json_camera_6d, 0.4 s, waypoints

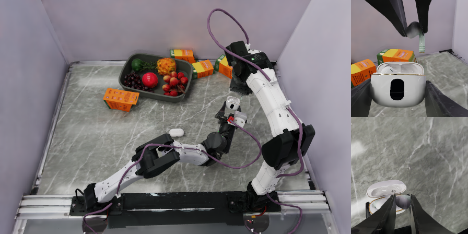R 255 -102 895, 34 1 94, 90 28 -33, 18. L 226 -45 927, 30 -94 16, 95 30 -7, 54. Camera 961, 1 -53 -85
{"right": {"position": [0.255, -0.102, 0.895], "rotation": [0.266, -0.961, -0.082, 0.903, 0.278, -0.327], "gripper": 0.018}, "left": {"position": [0.226, -0.045, 0.927], "rotation": [-0.015, -0.173, -0.985, 0.952, 0.298, -0.067], "gripper": 0.054}}

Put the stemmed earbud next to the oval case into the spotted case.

{"right": {"position": [0.253, -0.100, 0.898], "rotation": [0.272, -0.953, -0.130, 0.905, 0.300, -0.302], "gripper": 0.011}, "left": {"position": [0.230, -0.045, 0.927], "rotation": [-0.008, -0.165, -0.986, 0.947, 0.316, -0.061], "gripper": 0.013}}
